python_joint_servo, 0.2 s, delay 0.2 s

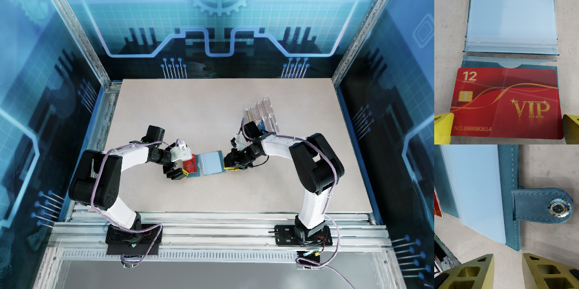R joints 29 108 57 -23 -39 26, 261 -37 31, -12 66 -74, 10 -73 -67, 22. L joints -13 93 42 -19 35 58, 274 145 34, 13 -61 -78, -98 -21 0, 84. Camera -159 -6 953, 50 1 -87, 1 -100 -1
right.servo_j([0.507, 1.878, 0.994, -0.400, -0.681, 0.460])
right.gripper.move(0.022)
left.servo_j([-0.231, 1.620, 0.726, -0.331, 0.609, 1.018])
left.gripper.move(0.084)

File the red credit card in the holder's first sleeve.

left.servo_j([-0.232, 1.620, 0.732, -0.340, 0.606, 1.020])
left.gripper.move(0.074)
